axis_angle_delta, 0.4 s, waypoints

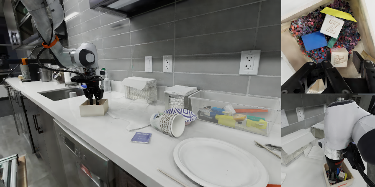R 467 297 44, -1 1 -100, -43 90 1, 43. Camera 152 -517 294, 62 75 -23, 76 -65 -4

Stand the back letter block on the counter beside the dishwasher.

position: 0.0 -0.3 -0.5; rotation: -0.38 -0.19 -0.91 1.3; gripper: 4.3
